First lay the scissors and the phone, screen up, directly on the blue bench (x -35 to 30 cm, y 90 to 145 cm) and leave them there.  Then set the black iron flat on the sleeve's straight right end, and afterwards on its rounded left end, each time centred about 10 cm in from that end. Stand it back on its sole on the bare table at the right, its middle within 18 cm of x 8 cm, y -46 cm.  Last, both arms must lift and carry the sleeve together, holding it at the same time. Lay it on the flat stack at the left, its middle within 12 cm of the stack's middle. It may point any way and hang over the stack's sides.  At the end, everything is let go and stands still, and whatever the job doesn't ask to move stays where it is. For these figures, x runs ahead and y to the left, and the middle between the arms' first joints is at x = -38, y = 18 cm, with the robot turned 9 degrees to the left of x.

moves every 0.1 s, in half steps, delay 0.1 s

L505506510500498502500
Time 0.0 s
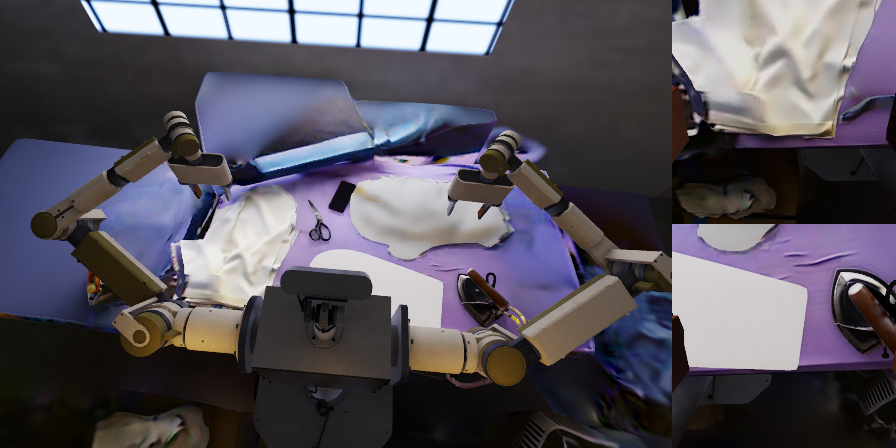C561 R601732390499600498599501488084 L412730402501600500600499492084

L524520540504492506500
L550542572509484509500
L576566594511480513500
L601590606515478515500
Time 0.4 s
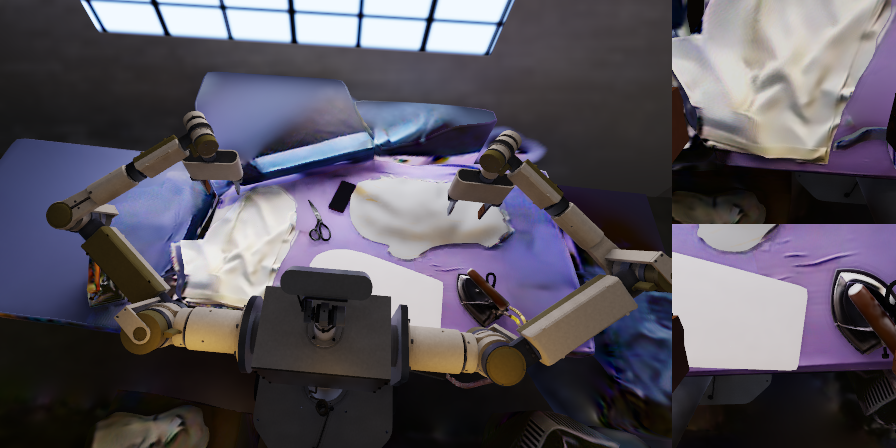C561 R601732390499600498599501488084 L421739417494600507600506505084

L629612603519478512500
L654628587521482508500
L674636563520486504500
L682632537520488498500
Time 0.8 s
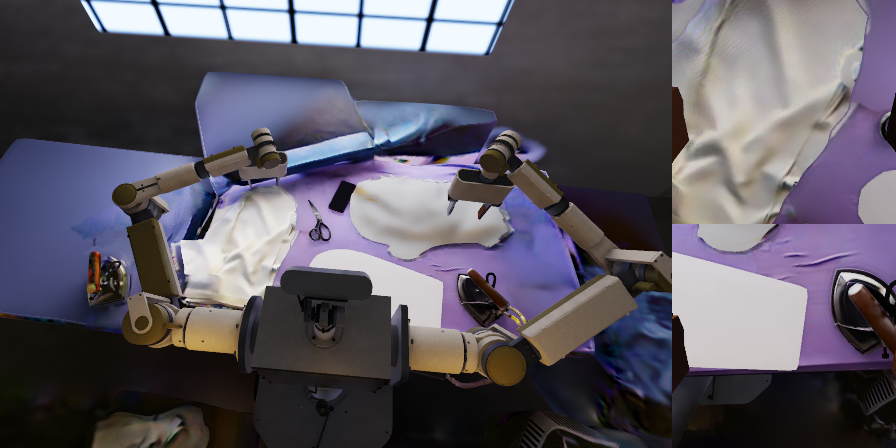C561 R601732390499600498599501488084 L452765438485596522597510524084

L677620509518492494500
L658600490515496493500
L625574481511498493500
L577542481506500496500
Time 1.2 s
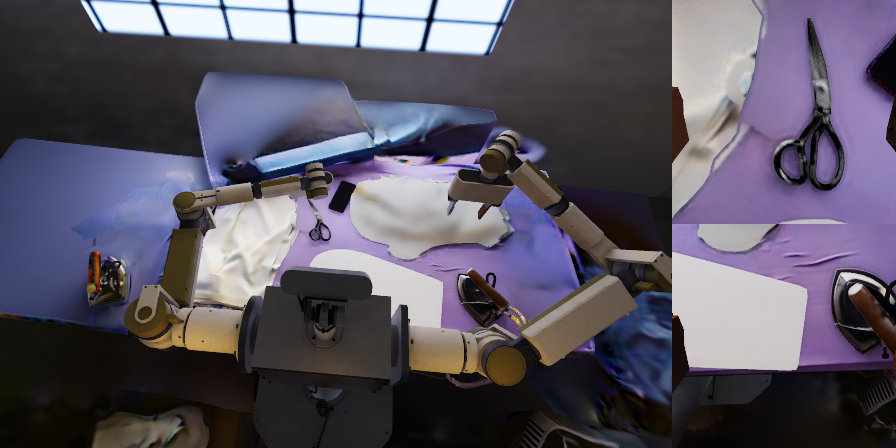C561 R601732390499600498599501488084 L484787438488594533595501530084

L531514491
L508502499
hold
hold
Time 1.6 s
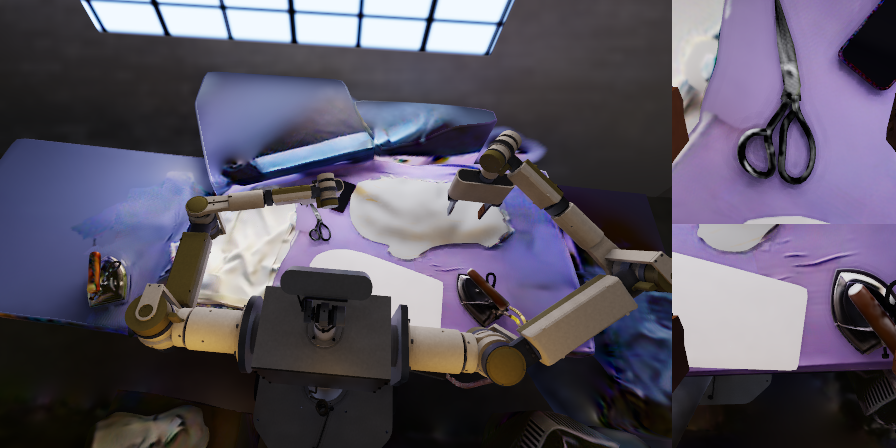C561 R601732390499600498599501488084 L488789437489594534595500530084

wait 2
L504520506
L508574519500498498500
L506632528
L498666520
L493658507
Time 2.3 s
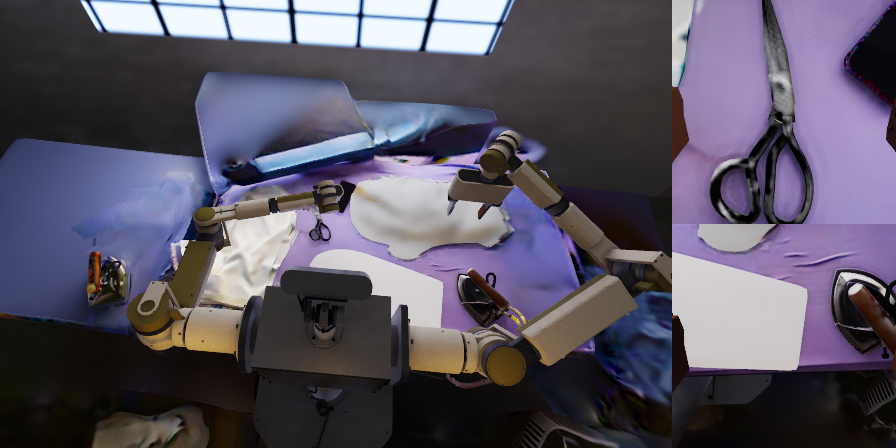C561 R601732390499600498599501488084 L489813443490593534595499531084

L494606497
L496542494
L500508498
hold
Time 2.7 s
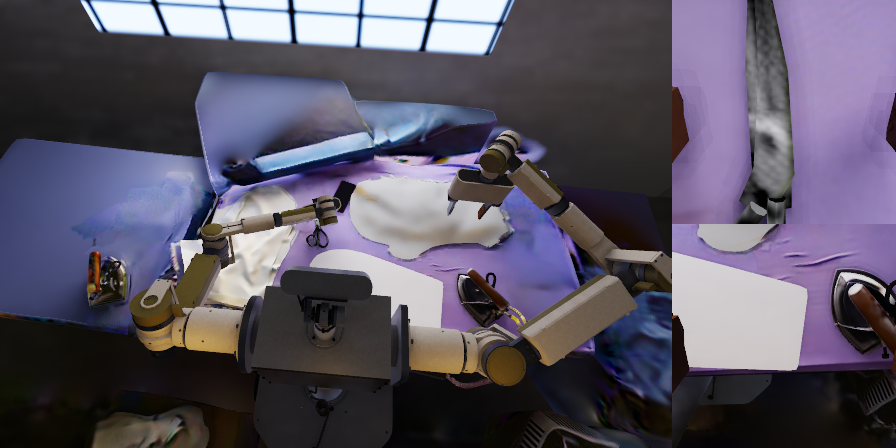C561 R601732390499600498599501488084 L487827443489594533595500532084

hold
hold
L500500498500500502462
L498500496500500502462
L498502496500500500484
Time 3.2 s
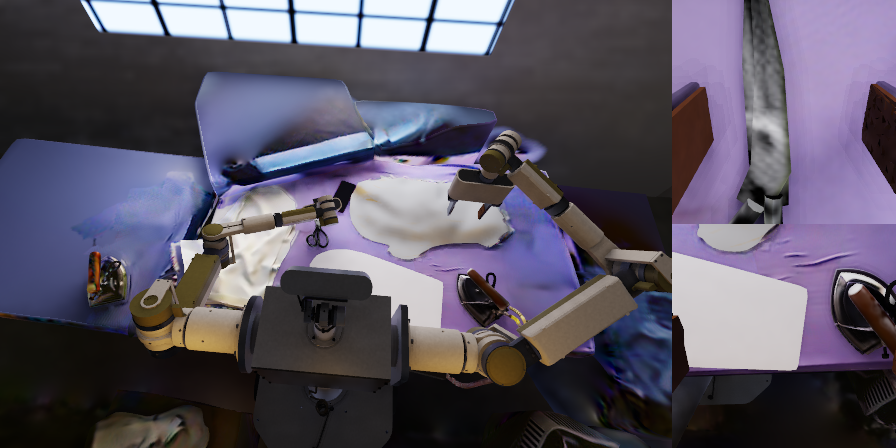C561 R601732390499600498599501488084 L488827442489594533595500531050

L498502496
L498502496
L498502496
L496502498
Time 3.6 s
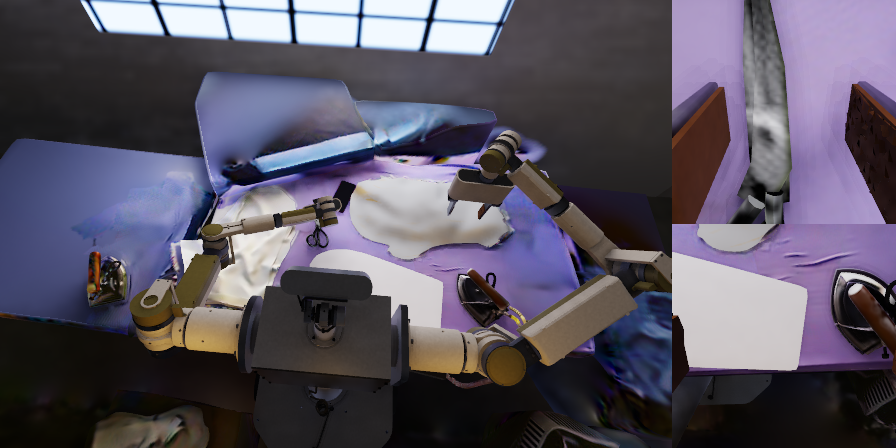C561 R601732390499600498599501488084 L488827442489594534595500531048

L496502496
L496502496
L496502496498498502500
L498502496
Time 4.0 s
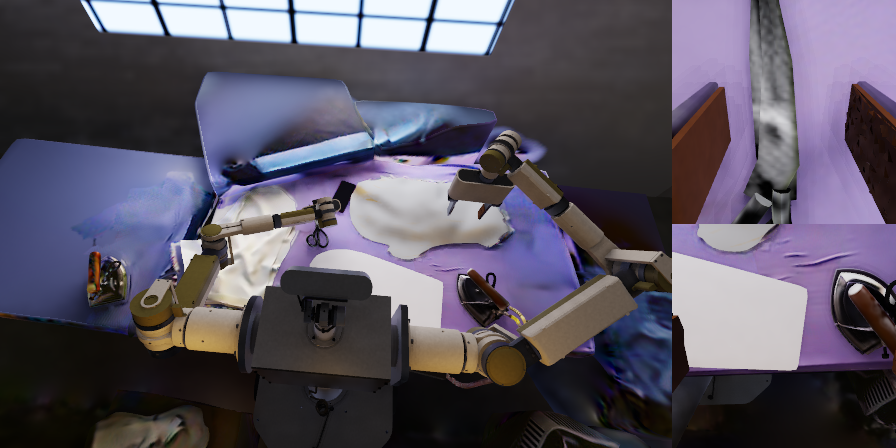C561 R601732390499600498599501488084 L486827441489594533595501531048

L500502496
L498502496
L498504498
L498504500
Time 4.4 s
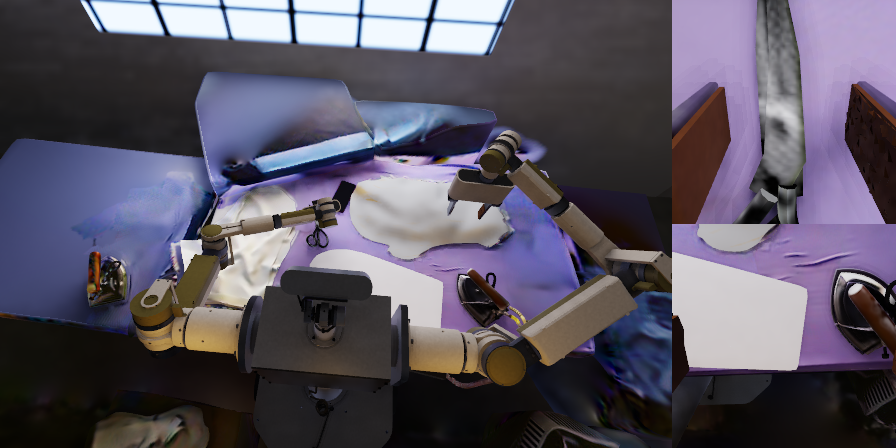C561 R601732390499600498599501488084 L486828440488594533595501532048

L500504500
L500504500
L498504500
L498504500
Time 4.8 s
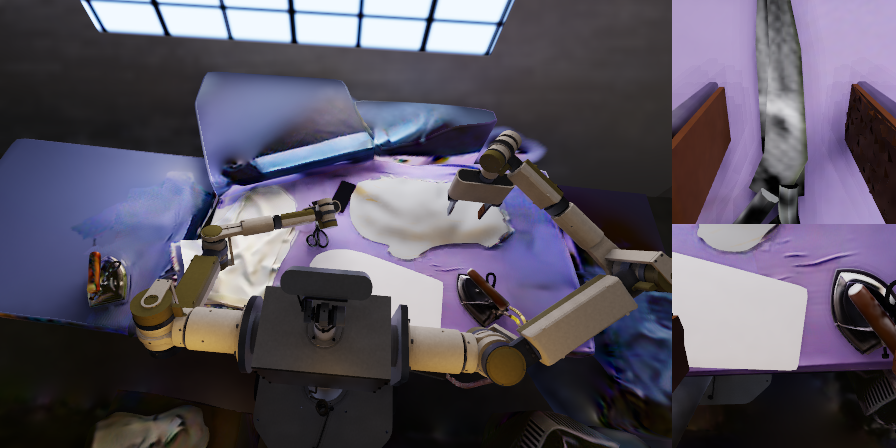C561 R601732390499600498599501488084 L487829440488594533595501531048

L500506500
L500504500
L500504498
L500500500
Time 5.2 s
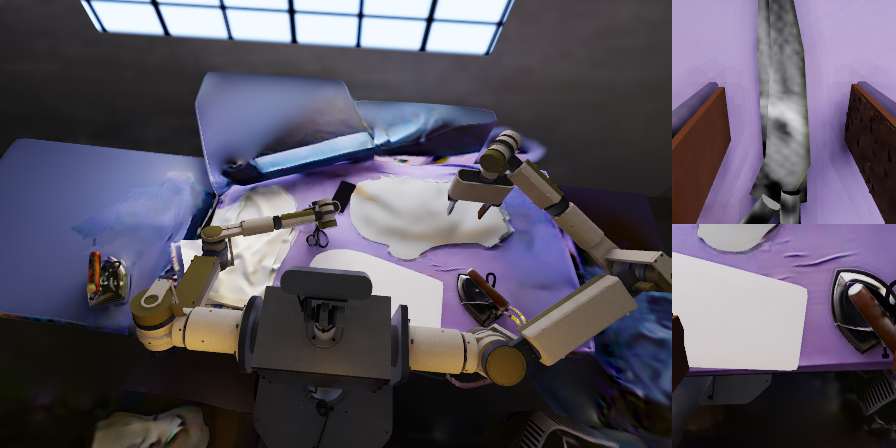C561 R601732390499600498599501488084 L486829440488594533595501531048

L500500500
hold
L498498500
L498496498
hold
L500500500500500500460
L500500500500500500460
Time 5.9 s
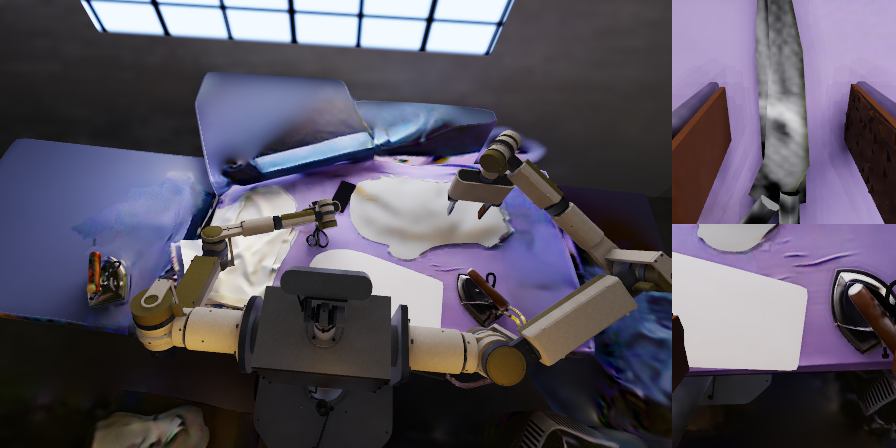C561 R601732390499600498599501488084 L486829440488594533595501532025

L500500500500500500475
L500500500500500500477
L500500500500500500477
L500500500500500500477
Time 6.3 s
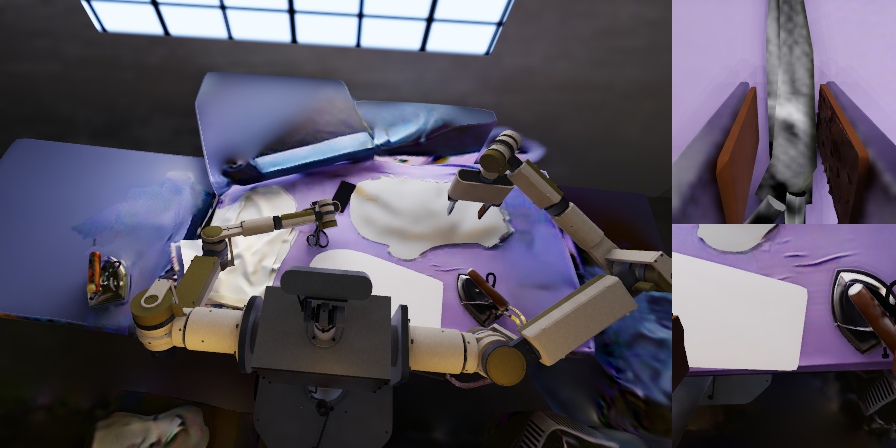C561 R601732390499600498599501488084 L486829440488594533595501532024

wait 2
L500478500
L500456500
L484432501
L468418503
L442426505
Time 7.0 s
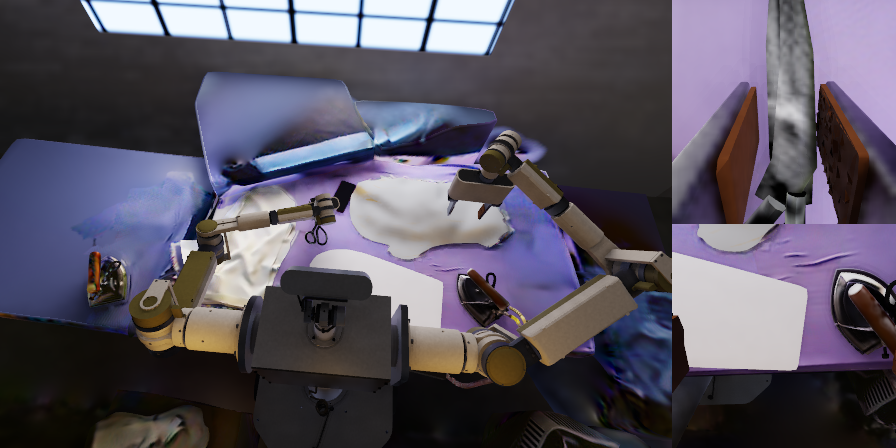C561 R601732390499600498599501488084 L483817439488594532595501532024

L420438505
L410444506
L410444506
L410444506
